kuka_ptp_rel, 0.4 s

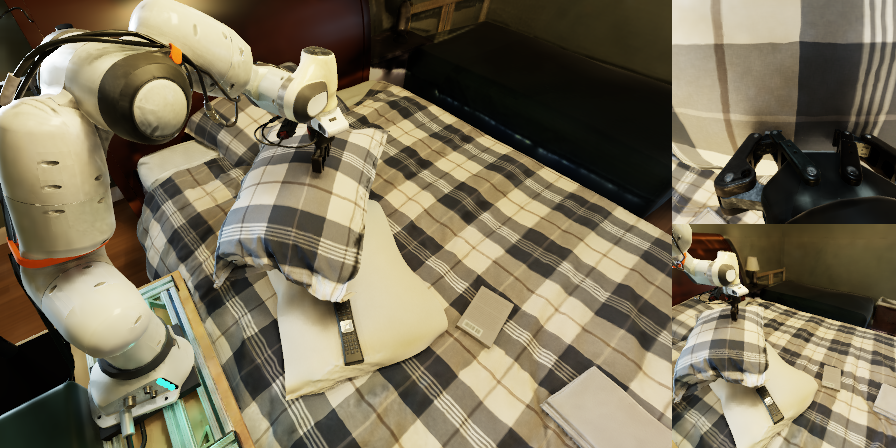R joints 20 21 2 -108 0 129 66, 587 237 343, 0 3 -100, 71 71 2, 63. Camera 185 -454 997, 36 56 -75, 84 -55 0

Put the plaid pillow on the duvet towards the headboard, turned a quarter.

PTP_REL {A1 9.22, A2 9.36, A3 -0.68, A4 11.46, A5 -0.01, A6 -2.24, A7 22.50}
GRIP(23.3)
